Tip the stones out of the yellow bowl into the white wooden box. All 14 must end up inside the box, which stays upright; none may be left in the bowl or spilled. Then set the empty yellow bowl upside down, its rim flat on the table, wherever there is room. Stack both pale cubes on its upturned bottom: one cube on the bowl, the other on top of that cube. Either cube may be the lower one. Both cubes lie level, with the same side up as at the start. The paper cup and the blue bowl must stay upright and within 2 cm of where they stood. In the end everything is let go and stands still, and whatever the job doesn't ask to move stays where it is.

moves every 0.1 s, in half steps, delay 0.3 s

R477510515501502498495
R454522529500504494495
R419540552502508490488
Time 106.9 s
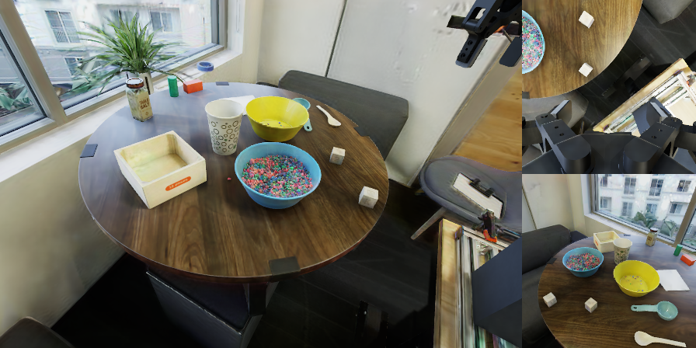C542 R586528347501600498596500529085

R404548563503510486493
R390554572503510486485
R388556572501510486491
R387558574501510486484
R387558574502510484492
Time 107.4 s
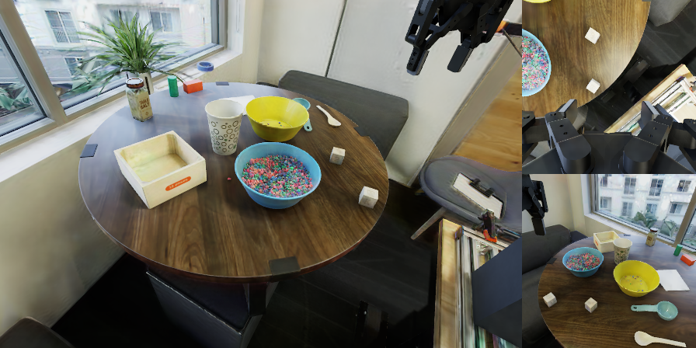C542 R569536358509600500597492523072

R387556574502510484485
R385558573502510484491
R388558572501512486484
R388558572503512486492
R388558572502512484487
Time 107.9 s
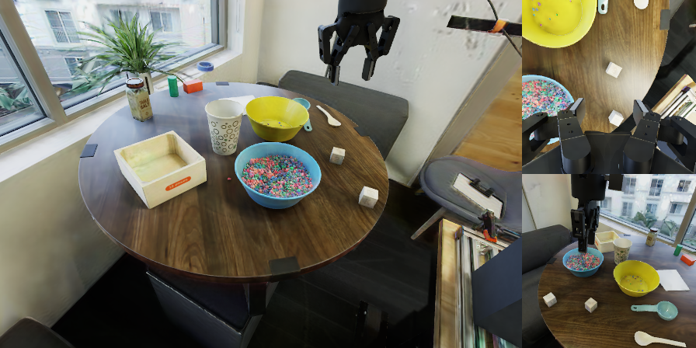C542 R543548376520598500597480515048

R388560572502510484495
R388560572502510484492
R388560570502510484500
R391558569502510484500
R394558568501510486500
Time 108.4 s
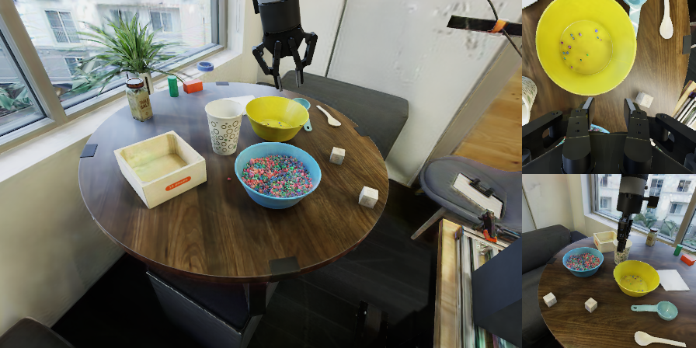C542 R516560393531595500595469506035

R414550554501508487500
R429542543500506489500
R464524520500502494500
R486516507
R503506497
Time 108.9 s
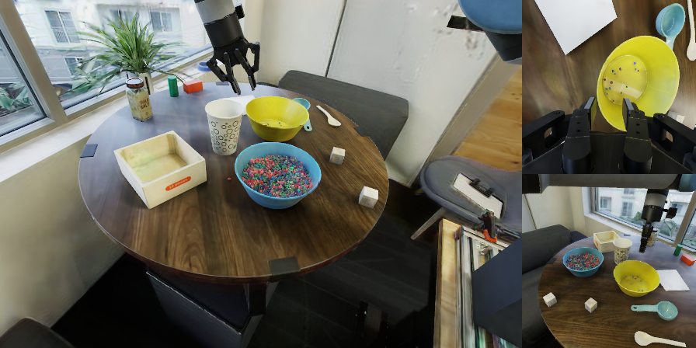C542 R494571407540591499591460499032

hold
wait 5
R515534495
R531566493
R535572494
R528554500
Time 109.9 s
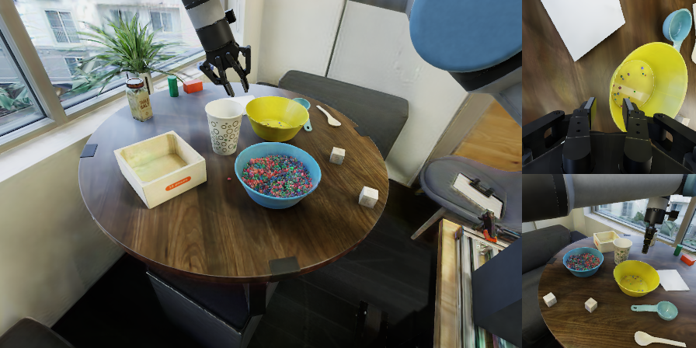C542 R494576408542591499591458499032

R516532504
R511518504
R502502505500502500468
R503498503500502500468
R500498504500500500470
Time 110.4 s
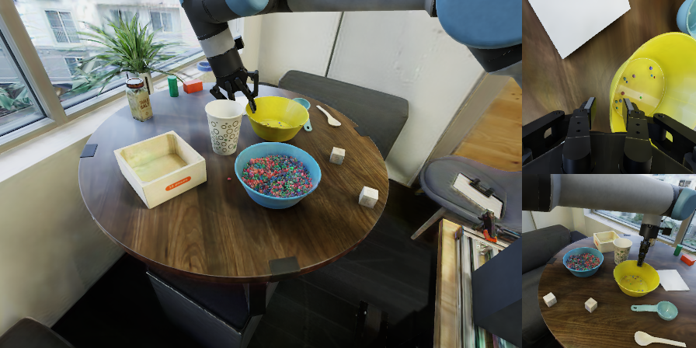C542 R498587407542591499591458499032

R501500503500500500485
hold
hold
hold
hold
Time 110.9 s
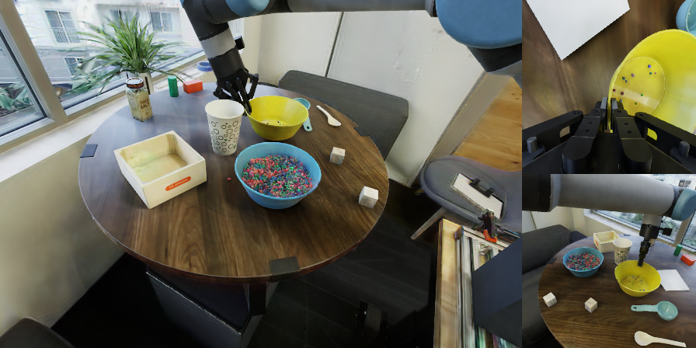C542 R499586407542591499591458498003

R498472499501500503497
R494442498
R490394494502504505497
R486368492502504507497
R469354481506510517497
R453356473509514525497
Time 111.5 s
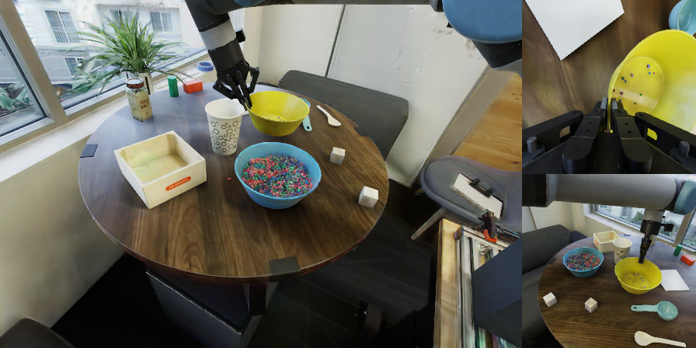C542 R498578407541591499591459498003

R427368456517524539497
R412378446520528547497
R395400435524534555497
R388412430523534556497
R378438422522534558497
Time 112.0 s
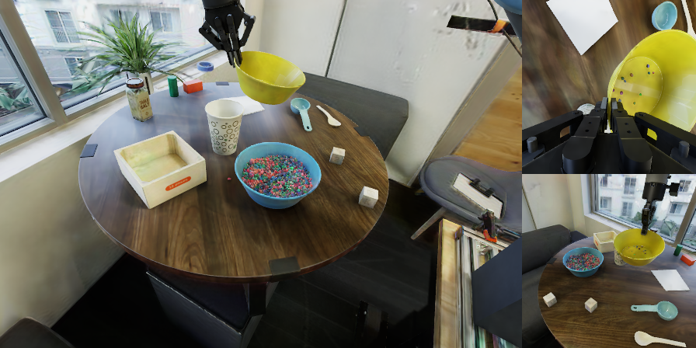C542 R486548401520598503597481482003

R375452420523534556497
R372476417520532553497
R372486417519530550497
R376508421519528549497
R383526426518530546497
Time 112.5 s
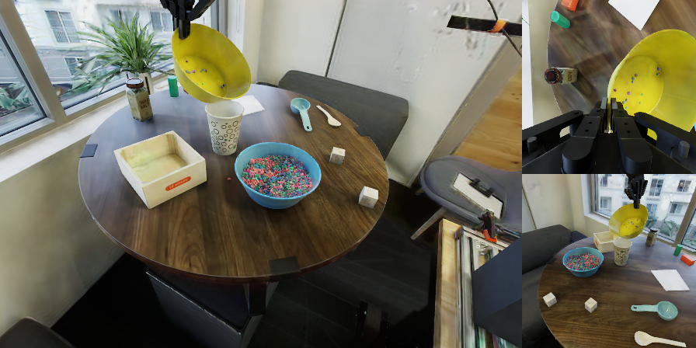C542 R458535385479595522586529457003

R416548445514524536497
R445560461509518525497
R479546483506508513497
R491524490502502505497
R501506496
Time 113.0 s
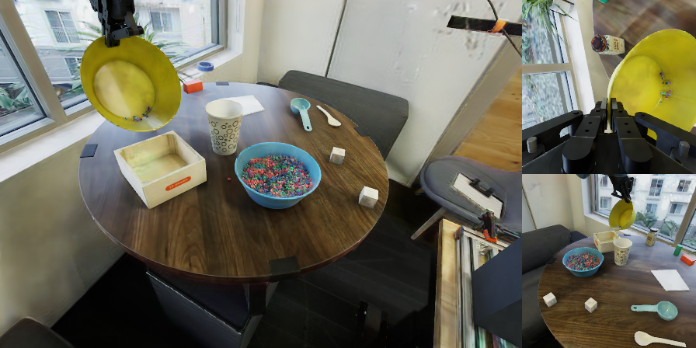C542 R435541371456580540561560448003

hold
hold
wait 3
R518496481512500513497
R537492465523500529497
R554490450534500539497
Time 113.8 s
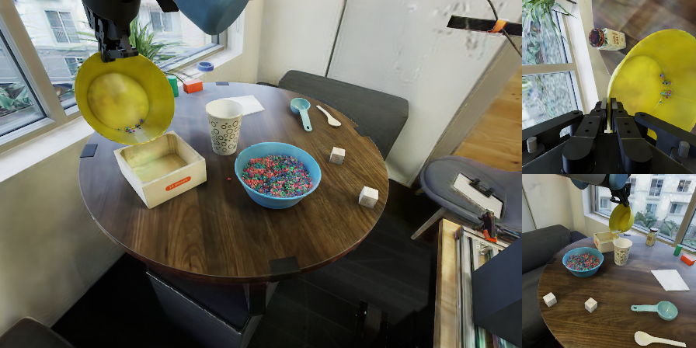C542 R434544370454579541559561448003

R556488451536500540497
R554496450535500537497
R550496455531500536497
R541500460526500532497
R539506466524500527497
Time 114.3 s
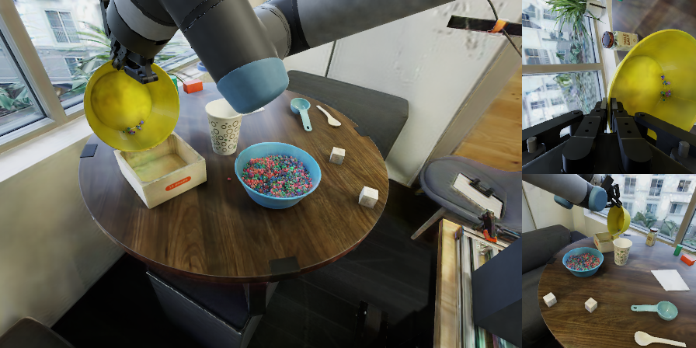C542 R445543360437553557540585465003

R534512468523500524497
R534514468523500524497
R534516468521500523497
R534518468521500523497
R521516480512500513497
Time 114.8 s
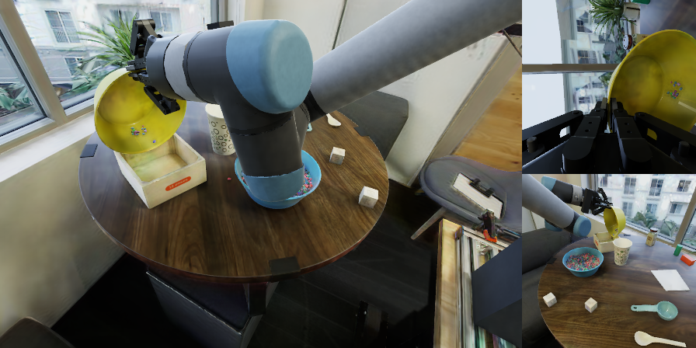C542 R454543352428525564518597483003

R507512492507500505497
R500506500
R500504500
hold
hold
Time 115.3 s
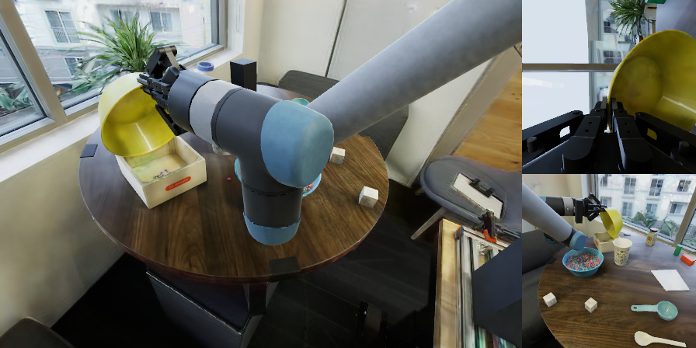C542 R458545348426511566508599492003

hold
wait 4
R504470506
R507440514
R526404538498502499497
R540392557
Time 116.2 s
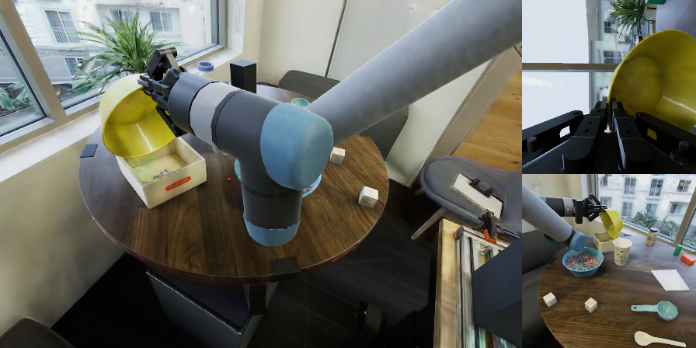C542 R458545349426512566509599492003

R563418590496508499497
R576452612499510497497
R587482627497512497497
R589484628497512497497
R588490625496512499497
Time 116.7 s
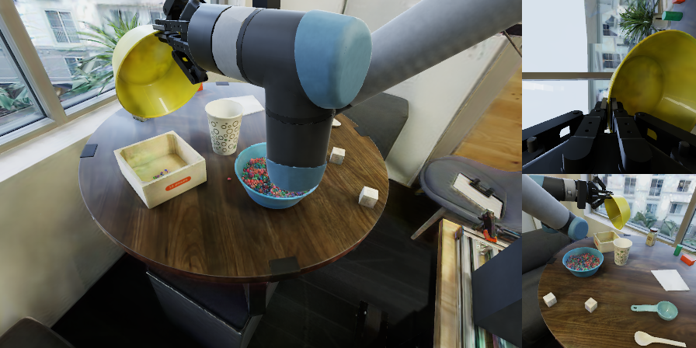C542 R470527367429514569510599490003

R587490627496512499497
R586506624496510499497
R584518624497510497497
R575554614499508497497
R564578605500506500497
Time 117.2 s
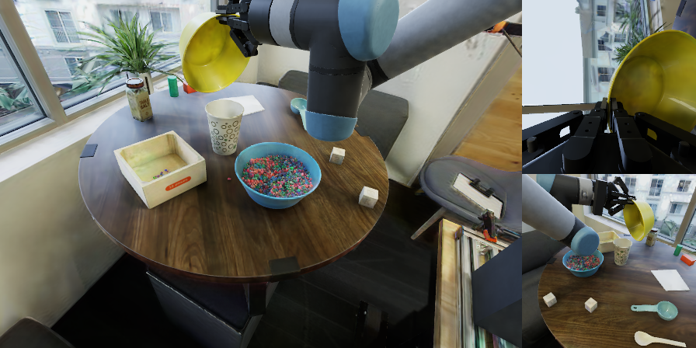C542 R490527396436517575511599487003

R550608586
R543616575498502499497
R529608540
R521592513
R515566484
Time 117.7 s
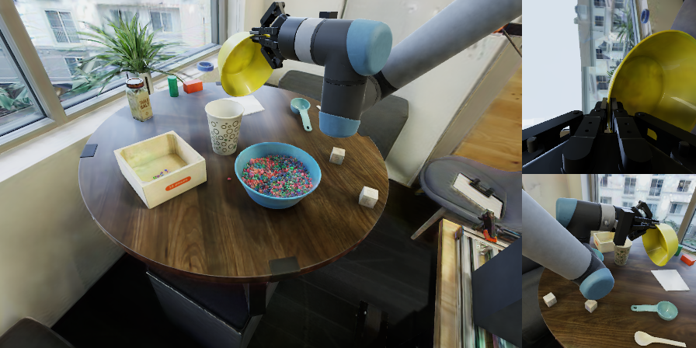C542 R501545415439517577511598486003

R520550478
R528532466
R533524459
R537522455497500497497
R535522454495502496500
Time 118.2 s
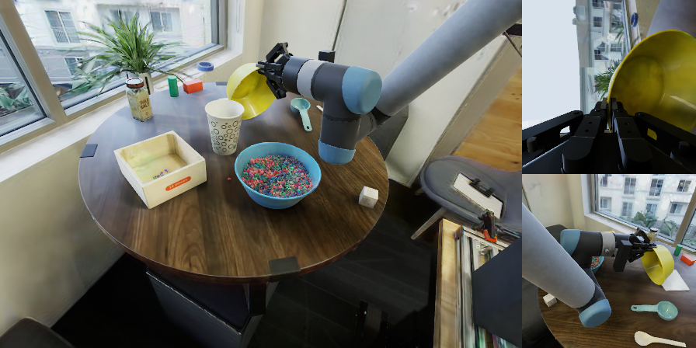C542 R507560413439518577511598486004

R535524454492500493495
R535526454491500494494
R535530454490500492493
R535532456490500492492
R531534459488500491500
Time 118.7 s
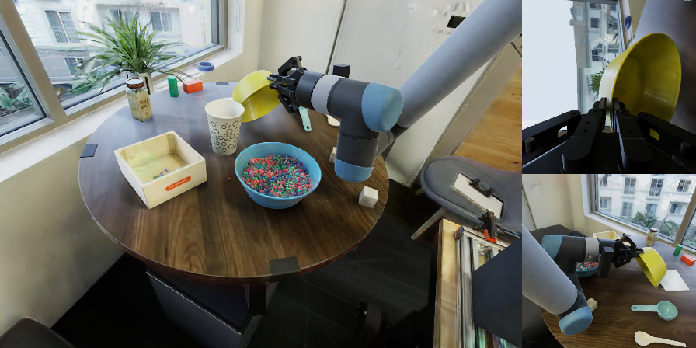C542 R515564403440522577514597482009

R530536462488500493495
R524534466490500494510
R522532472490500492509
R514530480492500493526
R511528487491500494519
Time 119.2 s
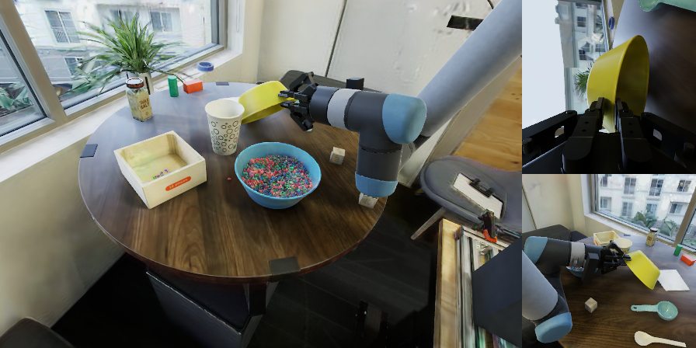C542 R521571395442531575519595476013

R505526493491500494535
R504526495491500494522
R501530498490500492535
R499530502490500492523
R499538504485500490527
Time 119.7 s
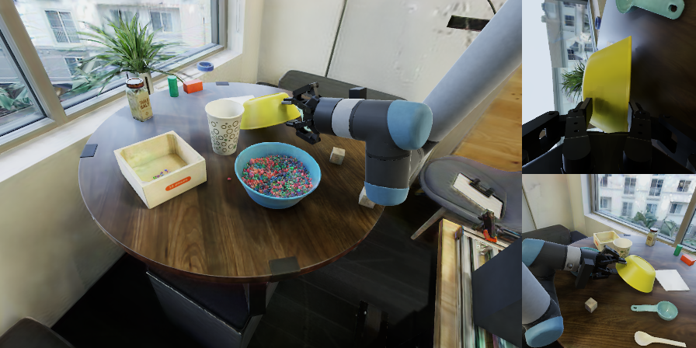C542 R523577393443538573524592470052

R499538504483500489516
R504538495481500488510
R508532490484500487500
R517518479485500490500
R524506471488500491500
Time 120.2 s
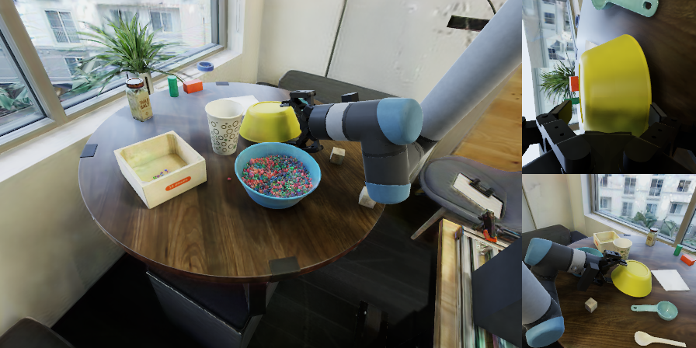C542 R523586392447551568531586460085

R520496478493500495500
R508496490
hold
hold
R500496500
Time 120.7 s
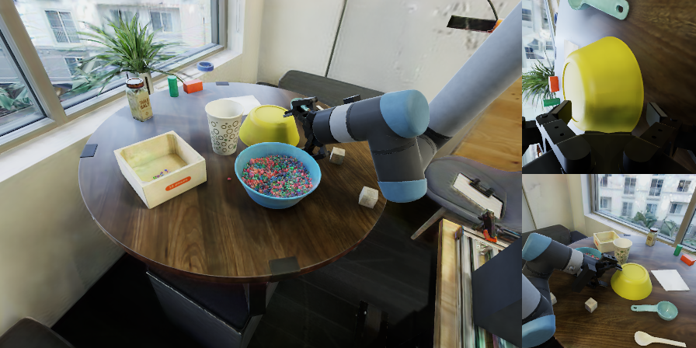C542 R526589388450559564537581454085

R500496500
hold
hold
hold
R511480489494494493500
R521460480488488482500
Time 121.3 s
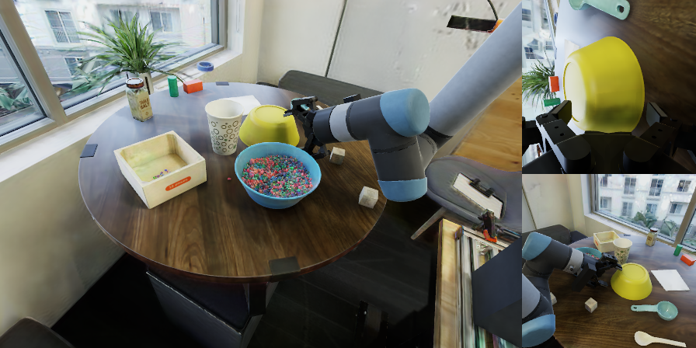C542 R526588388450559564537581454085

R541450478478478468500
R556458483471472459500
R568472486466466454500
R569478489466466454500
R567490488469466453489
R567496488469466453489
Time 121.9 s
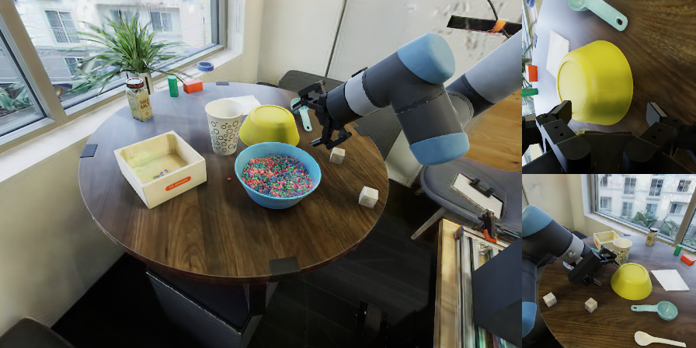C542 R536580384459580543563559449085

R566506485469466453479
R566510485468466455489
R557512486472472461483
R549510489476476467493
R527506496487486480493
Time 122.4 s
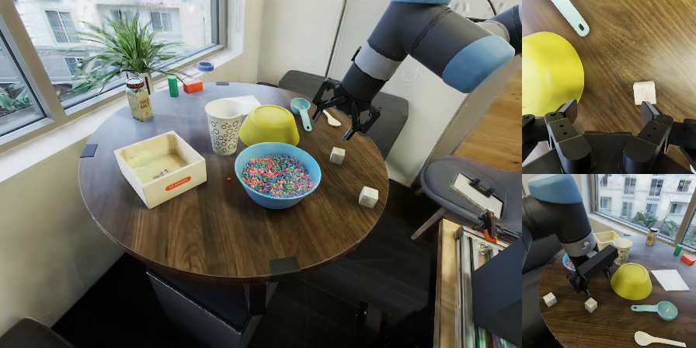C542 R552580380486598511590517460063

R510502502495494491500
R499502504
hold
hold
hold
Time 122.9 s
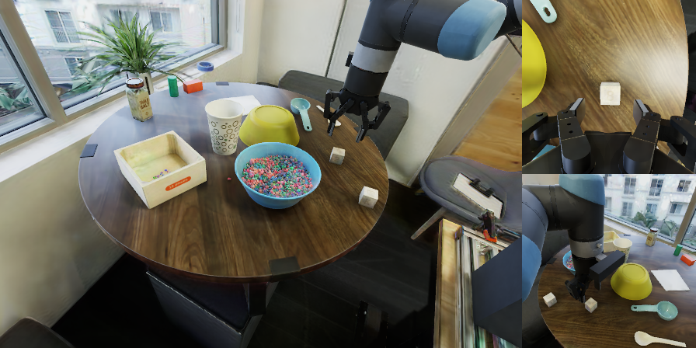C542 R558581378500600500595500469056

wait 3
R501536503
R501572503500498500500
R502582501
R503566499
R503540499
R503526499
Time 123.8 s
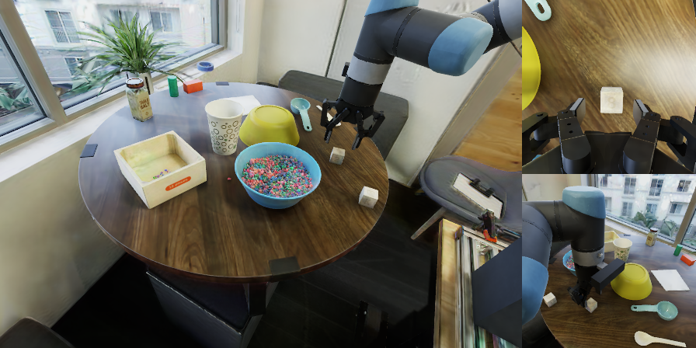C542 R558591379500600500595500470056

R501508498500500500460
R501504496500500500460
R501502496500500500460
R501500496500500500462
R501500496500500500472
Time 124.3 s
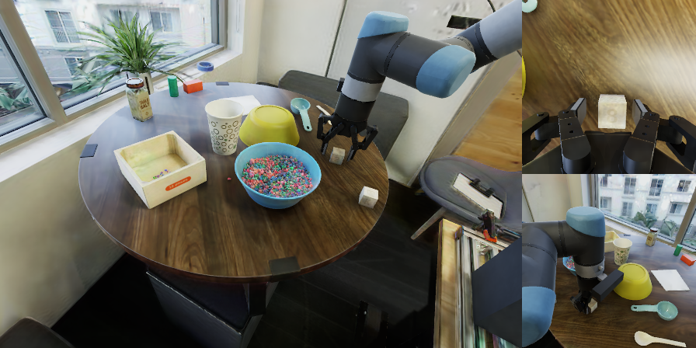C542 R558597379500600500595500470038

R501500496500500500472
R501500498500500500472
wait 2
R495476502
R489452506
R472418517
R457402526
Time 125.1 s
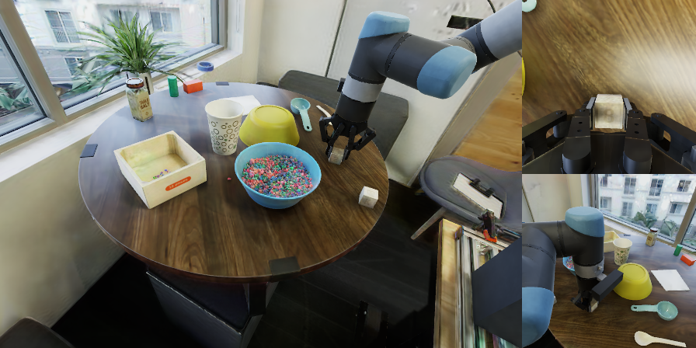C542 R558596379500600500595500470028

R427410544
R406430558
R390458566
R387470567
R387482569
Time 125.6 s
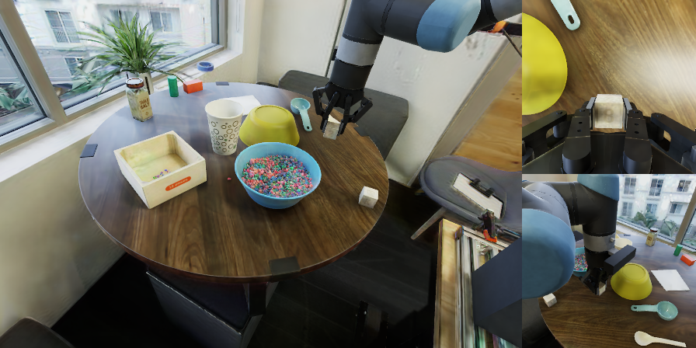C542 R543577387500600500595500470028

R387486569
R404496557
R420506546
R455522527
R477536515
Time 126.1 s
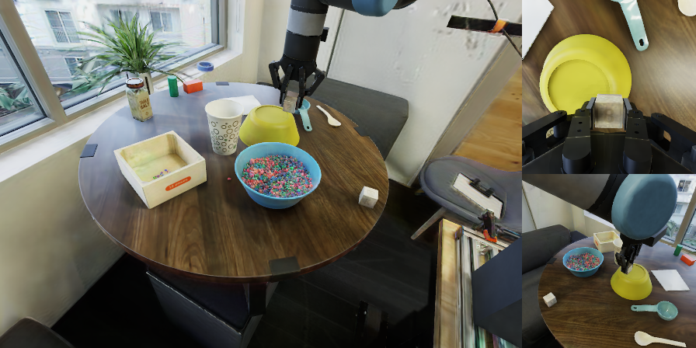C542 R521573401500600500595500470028

R496536505
R497532503
R499518502
R500510500
hold
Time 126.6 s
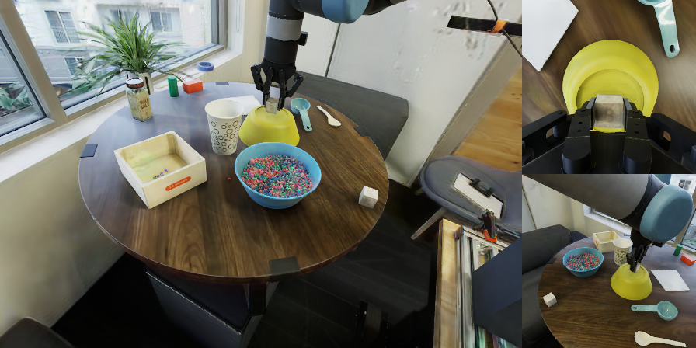C542 R515579404500600500595500470028

hold
hold
R499502502500500500522
R499500502500500500522
R501474498500500500522
R503448497500500500514
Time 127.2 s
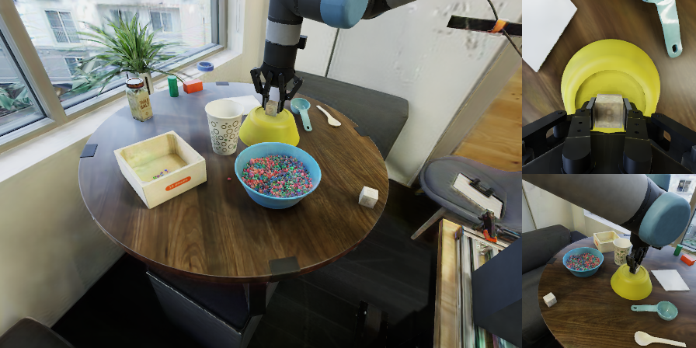C542 R515581404500600500595500470032

R532446463
R559464433500502500500
R581484403
R585492400502504501500
R589498395
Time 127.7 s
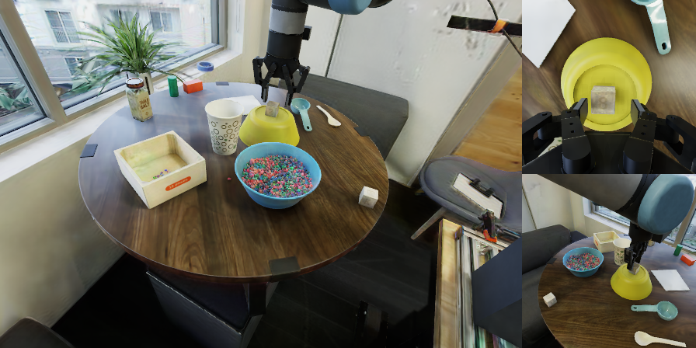C542 R521574398500600500595500470050

R589498395502504501500
R587502395
R586504396500504500500
R588512397
R588518397500504500500
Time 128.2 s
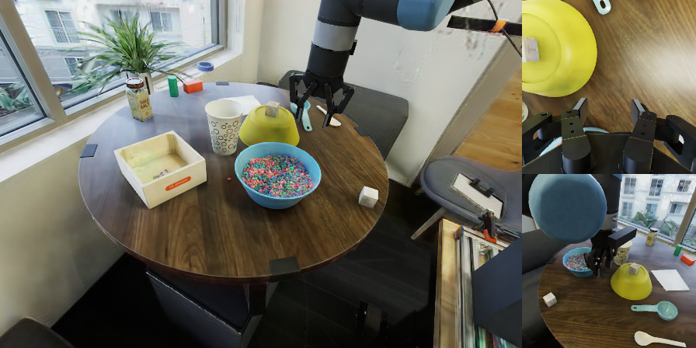C542 R541574374500600500594500467050

R585524400501502503505
R579526404501504503505
R565522423501502503506
R550518438
R525508469
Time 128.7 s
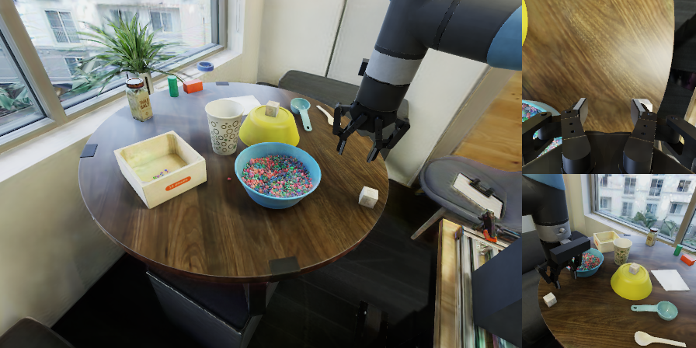C542 R561579351500600500594500465055

R510502487
hold
hold
hold
R501532498
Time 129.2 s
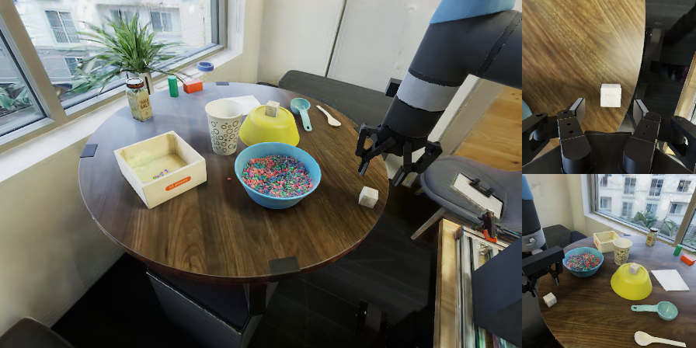C542 R567582344500600500593500464056

R501568498
R501580498
R500566500
R501540498
R501524498
R501508498498500499460
R501504498498500499460
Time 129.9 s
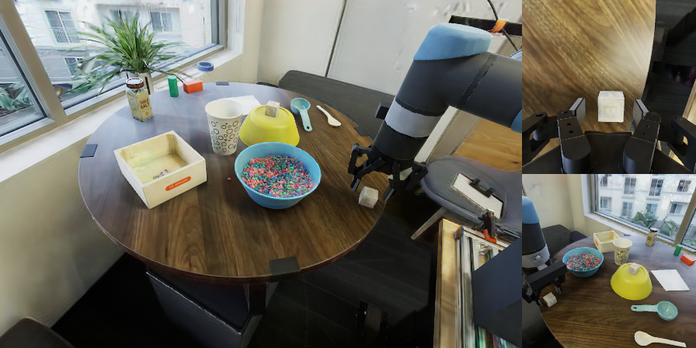C542 R567595343500600500593501464056

R501502498498500499460
R500500500500500500461
R500500500500500500472
R500500500500500500472
R493474508500500500472
